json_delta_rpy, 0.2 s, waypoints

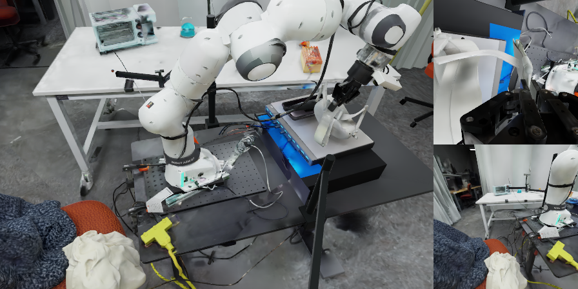R 533 -88 303, -46 -1 -89, -86 -23 45, 10. Camera -73 -768 888, 20 71 -68, 96 -27 0

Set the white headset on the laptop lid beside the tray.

{"arm": {"position": {"x": 17.2, "y": 6.8, "z": -15.1}, "rotation": {"roll": 0.4, "pitch": 0.6, "yaw": -0.6}, "grip": 0.00}}
